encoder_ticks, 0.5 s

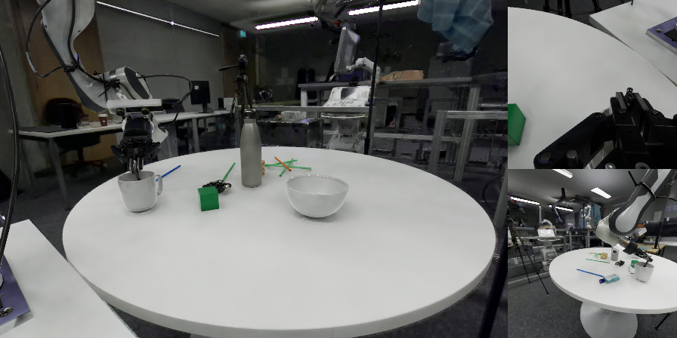R joints 37 25 -9 -118 -20 88 -18, 355 73 126, -49 -72 -49, -82 57 0, 12. Camera 61 -571 304, 73 62 -28, 64 -77 -2
2471,2337,1946,701,1819,3049,1844,12

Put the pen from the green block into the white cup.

2461,2335,1954,696,1817,3056,1846,0
